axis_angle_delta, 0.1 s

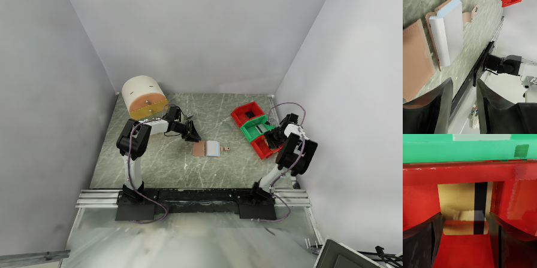R 300 -461 41, 32 3 -95, 41 -91 11, 53. L 312 -3 85, -3 -90 -44, 0 -44 90, 24. Camera -188 9 956, 52 -3 -85, -1 -100 3

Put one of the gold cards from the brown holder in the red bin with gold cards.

right position: -0.5 0.4 -1.1; rotation: 0.46 0.82 0.34 0.9; gripper: 4.5
left rotation: -0.21 -0.97 -0.10 0.1; gripper: 2.4
